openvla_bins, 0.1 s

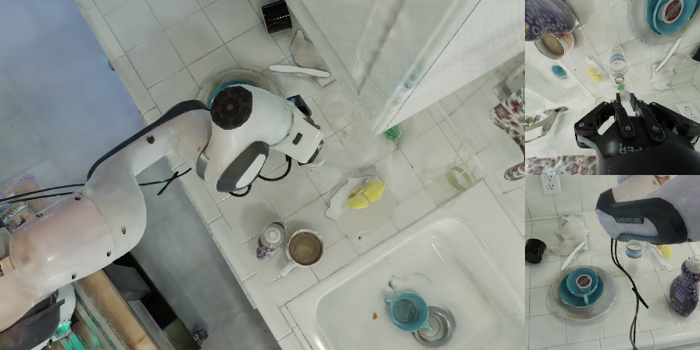R 105 -78 1245, 45 7 89, -16 -97 16, 25. Camera 1470, 0 -18 -98

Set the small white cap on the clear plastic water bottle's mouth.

128 128 128 129 128 128 0
